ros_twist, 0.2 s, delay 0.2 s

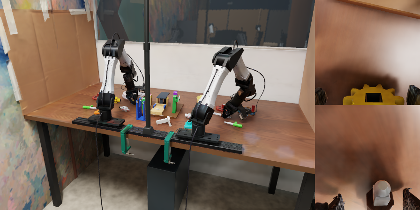R 356 -354 20, 15 44 -89, -94 34 1, 47. L 365 251 24, 7 -23 -97, -96 -26 -1, 72. Camera -982 -405 575, 88 32 -36, 34 -94 0

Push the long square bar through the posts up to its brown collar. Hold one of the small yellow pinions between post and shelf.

right_twist: {linear: {x: 0.001, y: -0.001, z: 0.003}, angular: {x: 0.00, y: 0.00, z: 0.00}}
right_gripper: {position: 0.047}
left_twist: {linear: {x: 0.002, y: -0.002, z: -0.001}, angular: {x: 0.00, y: -0.01, z: 0.01}}
left_gripper: {position: 0.071}
